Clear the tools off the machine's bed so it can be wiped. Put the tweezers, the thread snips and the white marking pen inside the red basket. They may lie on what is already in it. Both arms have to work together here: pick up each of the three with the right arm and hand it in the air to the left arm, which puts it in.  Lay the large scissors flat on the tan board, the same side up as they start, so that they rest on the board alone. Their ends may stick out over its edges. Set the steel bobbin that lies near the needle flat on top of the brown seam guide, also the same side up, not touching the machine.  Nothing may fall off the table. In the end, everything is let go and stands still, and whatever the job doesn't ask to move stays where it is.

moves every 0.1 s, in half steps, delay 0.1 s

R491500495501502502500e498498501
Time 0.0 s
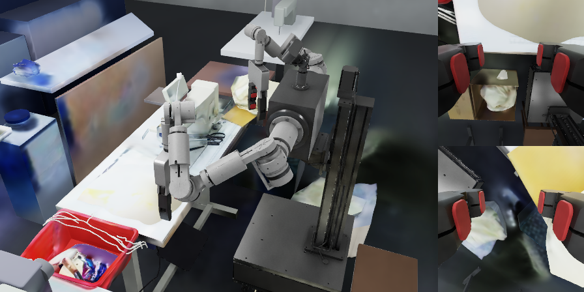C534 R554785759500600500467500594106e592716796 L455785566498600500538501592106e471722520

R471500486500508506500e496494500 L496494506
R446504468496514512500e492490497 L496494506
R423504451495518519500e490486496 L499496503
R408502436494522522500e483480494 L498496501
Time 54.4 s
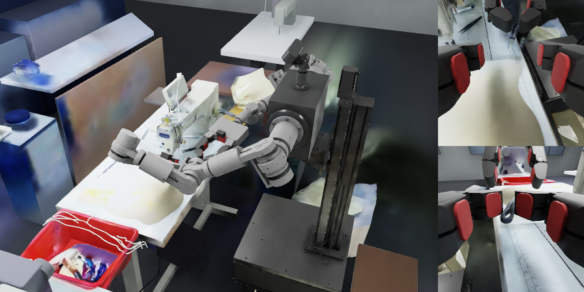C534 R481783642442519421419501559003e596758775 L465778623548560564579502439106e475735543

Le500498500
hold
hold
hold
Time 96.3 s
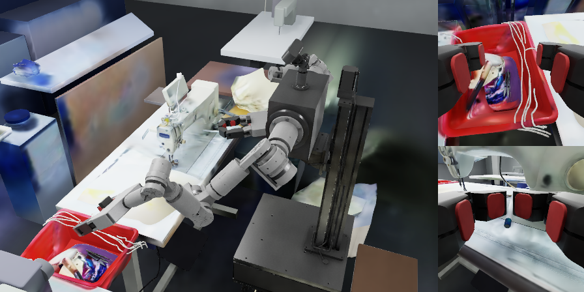C534 R500788719401510490490500599002e600743789 L382772534436566539553501585106e487751519

R496498489498498501498e496500500
R483490462497490503498e486496497
R466478425494480507498e475490497
R456470395492472507498e465486494
R453464370492464507498e454480492
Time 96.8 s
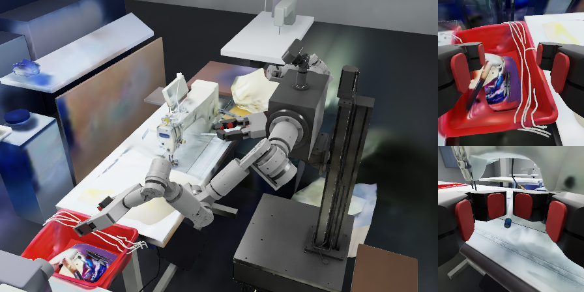C534 R495787708402507479480503598002e596741788 L382772534436566539553501585106e487751519

R454466352492458507498e448474488
R458468347496456506498e443470486
R469476347501454502498e440462485
R478486358506456498498e441456482
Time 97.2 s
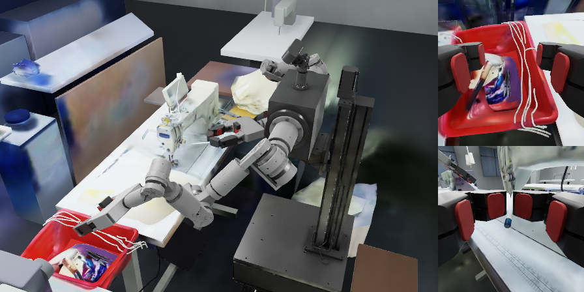C534 R486780677413502450451506587002e586735786 L382772534436566539553501585106e487751519

R483498371509458496498e445454481
R488506393513464495498e449454479
R491514413515468494498e455452479
R493520434516474491498e462456481
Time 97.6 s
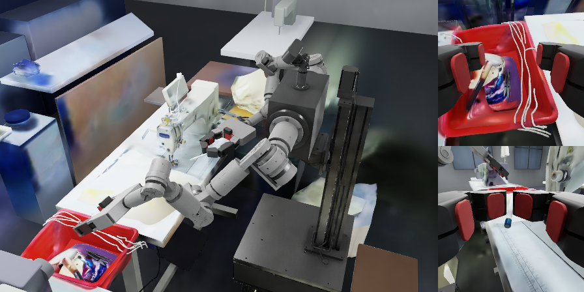C534 R483780652431509428428503569002e575726782 L382772534436566539553501585106e487751519

R494518453514480492498e470462484
R493514472510488494498e480472488
R496508484507494497498e488482492
R500504496e495492498
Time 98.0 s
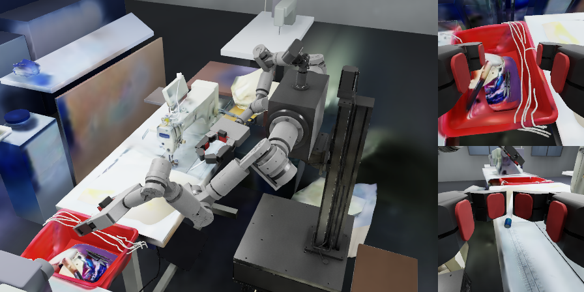C534 R482784643442519421420501560002e569719779 L382772534436566539553501585106e487751519

hold
hold
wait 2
L504506520499506498500e497496503
L518520579496526495500e491492510
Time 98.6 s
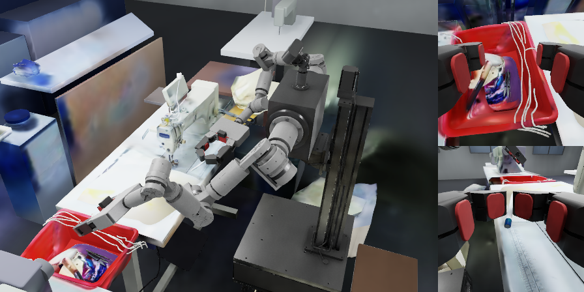C534 R482784643442520421419500559002e569718779 L382772534436566539553501585106e487751519

L544536648495552493500e486488519
L577542704496574495500e479484530
L616540732496590495500e476480537
L655530738499602498500e471470542
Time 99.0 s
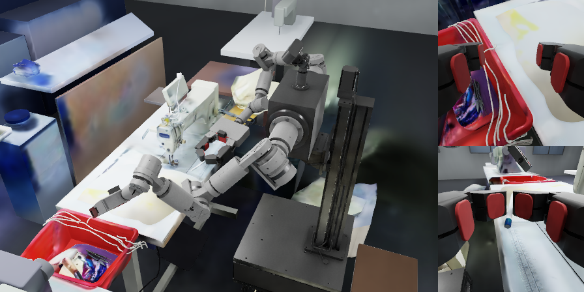C534 R482784643442520421419500559002e569718779 L391779561455570556578501562106e484749522

L685514717506606500500e471468546
L702502684510602498500e474466547
L701484642513594501500e475464546
L686474600516584502500e480466542
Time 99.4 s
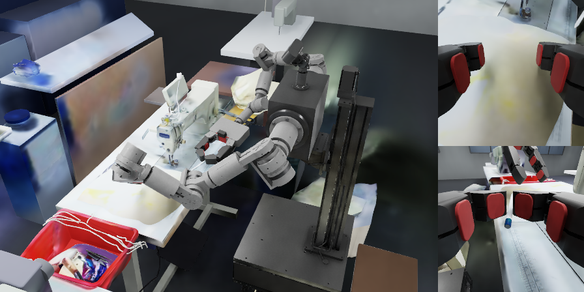C534 R482784643442520421419500559002e569718779 L429784607508568573600499490106e478743532

L658472567517570500500e484470536
L614476539514550497500e488474529
L566482519508528499500e494486517
L524492507504510500500e500498504
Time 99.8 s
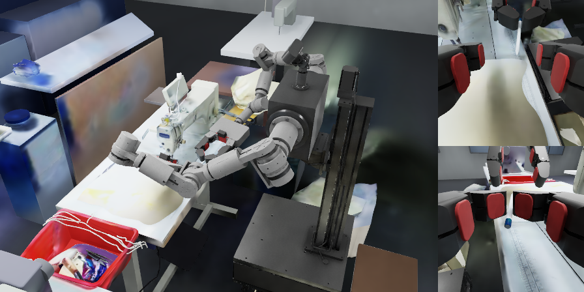C534 R482784643442520421419500559002e569718779 L464778624547559565580503440106e475736540

L504500500
hold
hold
hold
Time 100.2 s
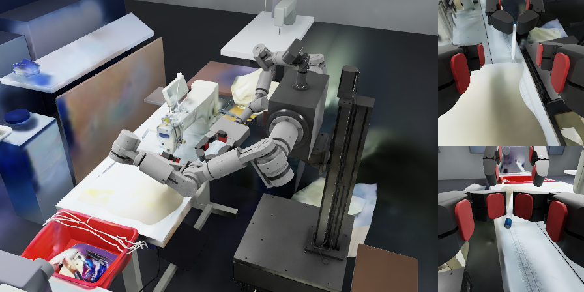C534 R482784643442520421419500559002e569718779 L465778624548559565578504438106e475737541

L511514517e506514510
L538542554498500501500e525550531
L560554581e541572544
L555538568e536556537
L524518529e517526515
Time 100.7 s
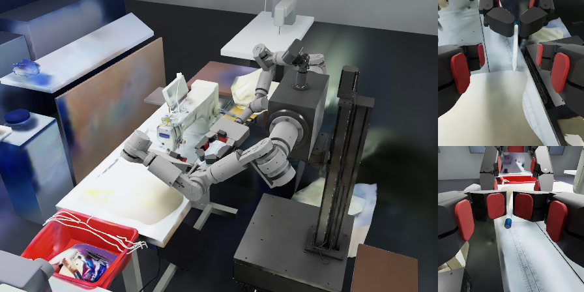C534 R482784643442520421419500559002e569718779 L474785635548559564578504438106e480745546

L506506504
hold
hold
hold
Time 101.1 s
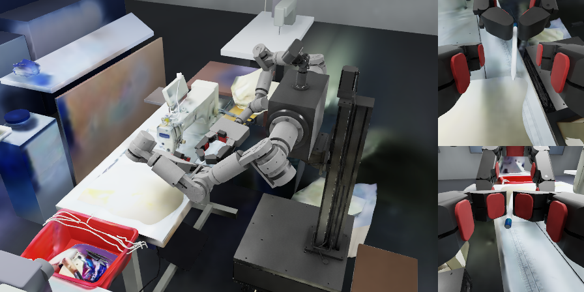C534 R482784643442520421419500559002e569718779 L476787638548559564578504438106e482748548

hold
L500500500501500497460
L499500503501500497460
L499500503502500499460
L500500500502500499460
L500500500500500500480
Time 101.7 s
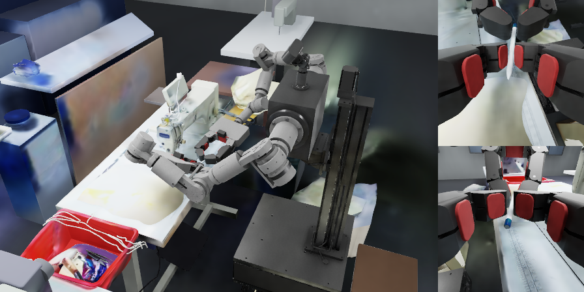C534 R481784643442520421420500559002e569718779 L476787638549559564578503438018e482748548

L500500500500500500483
hold
hold
R506502509499500498540
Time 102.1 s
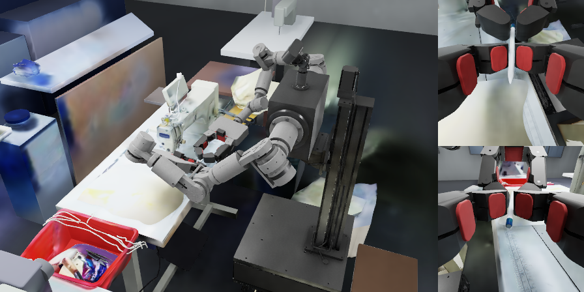C534 R480781642441518421420499559002e569717779 L476786638549558565578504438002e482748548

R511504517499500498540 L497504499
R515504522499500498540 L493504494
R515500522500500500540 L493500492
R516500524500500500540 L492500490
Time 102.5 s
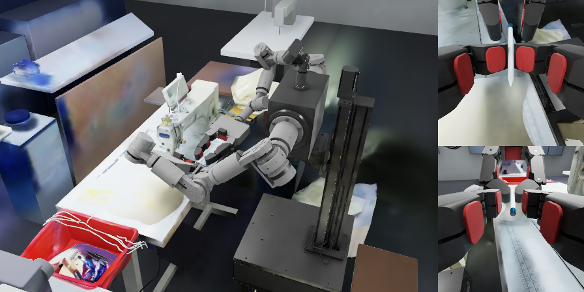C534 R483783646442519421420501559068e571717781 L475787637549559565578503438002e482748547

R510500513500500500526 L495500493
R506498509500500500511 L494496490
R506494510 L489492483
R508494510e519502514 L486490482
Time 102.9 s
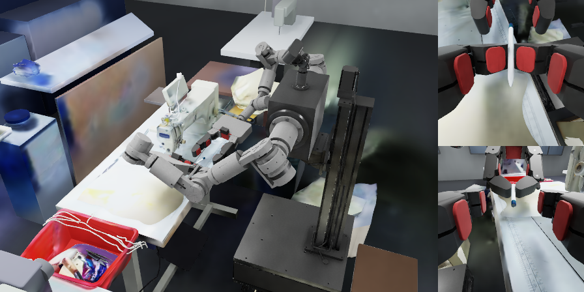C534 R485783649442519421420501559106e574717784 L474787635549559565578503438002e481747546

R508496510e518504512 L487490484
R506498510 L488492485
R503498507 L492496490
R502468506 L490466487
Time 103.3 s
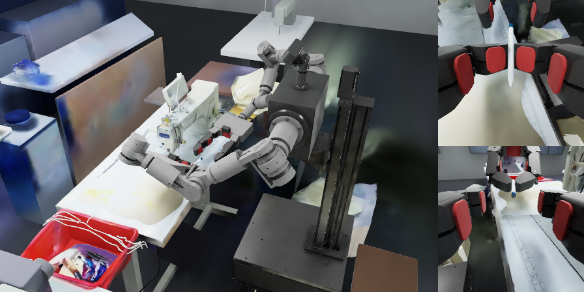C534 R487782651442520421419501559106e576716786 L471785631549559565578503438002e478743544

R505438507 L485436478
R502458506 L489456487
R497488503 L496488500
hold
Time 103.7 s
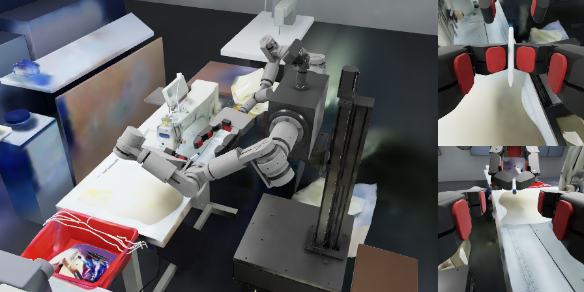C534 R487773652442519421419501559106e578710788 L468776629548559565579505438002e476738543

hold
hold
L477506496497490499499e502504495
L413520481493464498499e509518479
L330536451490430497499e519536460
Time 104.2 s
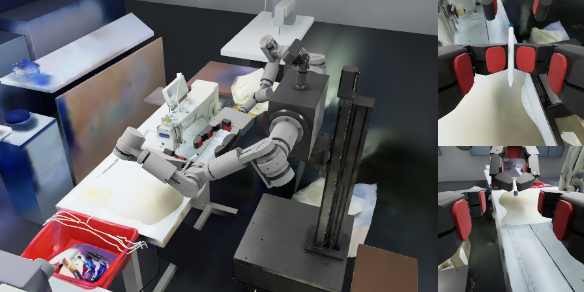C534 R487773652442519421419501559106e578710788 L464777628544560567582503443002e476739541

L261548392488400496499e529550443
L225548312487378494499e539556435
L335528367492426497499e523532461
L351520325495424498499e526528462
